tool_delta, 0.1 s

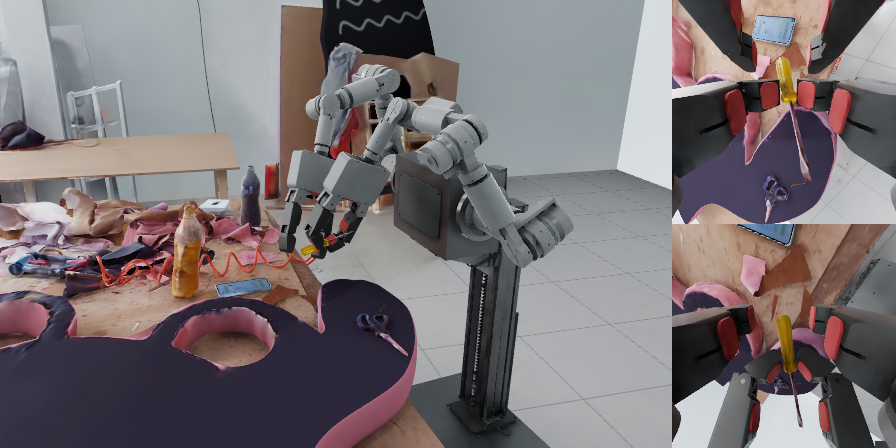R -98 673 1613, -17 90 -41, 72 40 57, 106. L -47 649 1579, -47 89 -2, 73 39 56, 3. Base. Head 0 36. Camera 831, 0 34 94, 100 0 0

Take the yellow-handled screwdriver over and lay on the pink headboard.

R513500495500500500501 L484495500498502498497 E500499
